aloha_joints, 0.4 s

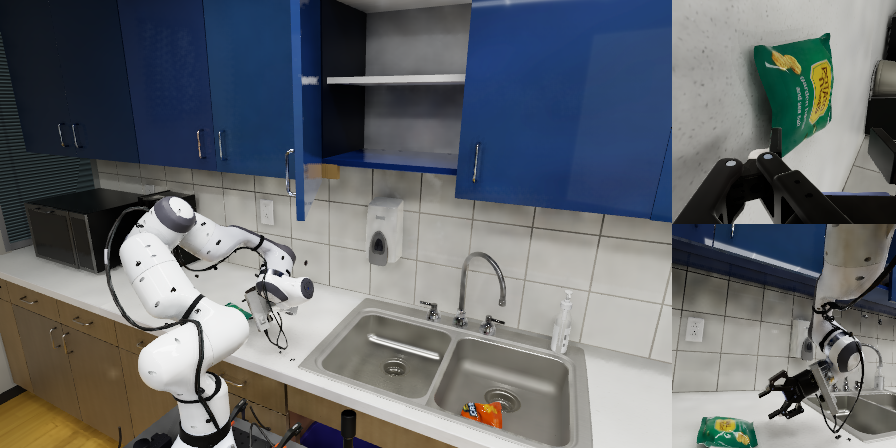R joints -100 -47 109 -136 115 91 -51, 503 278 87, 15 85 -50, 9 49 87, 66. Camera -575 -641 837, 85 44 -29, 46 -89 0
[-1.750, -0.823, 1.904, -2.368, 2.011, 1.580, -0.883, 0.75]

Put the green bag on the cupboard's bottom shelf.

[-1.782, -0.846, 1.943, -2.354, 2.021, 1.562, -0.911, 0.74]
